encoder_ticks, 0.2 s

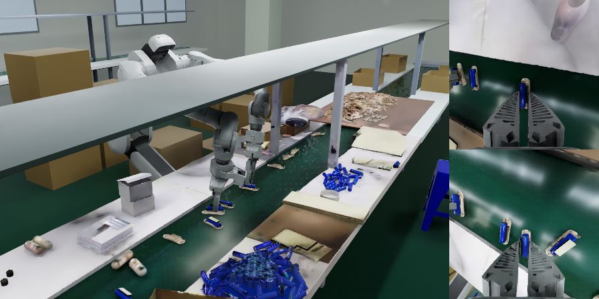R joints 36 -27 -110 -46 55 -76 62, 496 -247 37, -27 18 -95, 41 -87 -28, 24. L joints -29 43 99 -95 16 -25 -57, 483 34 35, 4 -27 -96, -17 95 -27, 21. Camera 1361 -1474 828, -52 78 -34, 83 56 0
2458,1743,794,1524,2676,1179,2753,24,1712,2532,3179,969,2234,1766,1401,21

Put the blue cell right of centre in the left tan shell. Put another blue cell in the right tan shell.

2459,1740,796,1517,2676,1176,2750,12,1712,2533,3179,969,2234,1766,1401,10
